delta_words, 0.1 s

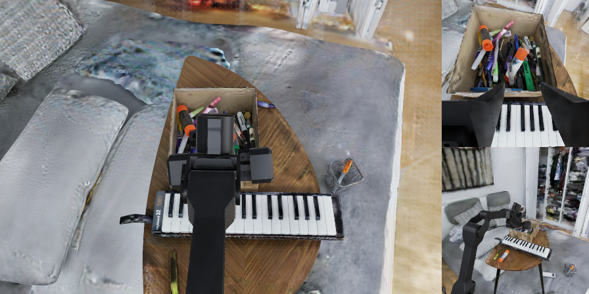R 2 655 402, 9 75 66, 99 -12 1, 50. Camera 802, -1 83 56, 100 1 0

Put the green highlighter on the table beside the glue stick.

R right 16 down 1 away 49 tipaway 2 ccw 1 tipright 2 close 1
